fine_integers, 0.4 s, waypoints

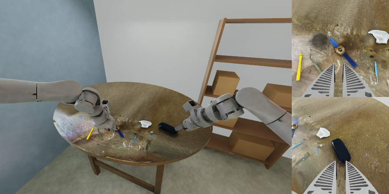R 412 -176 97, 50 27 -82, 48 -88 0, 25. L 420 236 66, 42 -3 -91, -9 -100 0, 24. Base. Camera -110 25 609, 87 0 -50, 1 -100 1
41167,-17581,9701,-27742,-7125,-8720,2528,41973,23578,6612,30482,-1303,6724,2393,0,0,0

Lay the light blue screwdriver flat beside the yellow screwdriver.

41163,-17584,9712,-27738,-7115,-8719,2519,40240,11077,4894,30227,-2855,6576,2589,-13,23,-3
